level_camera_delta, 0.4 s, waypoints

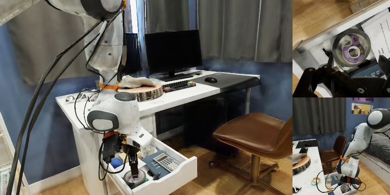R -93 500 680, -3 98 21, -13 -21 97, 88. Camera 342, -2 28 96, 100 8 0

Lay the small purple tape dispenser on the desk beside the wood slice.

R500541513500499500472
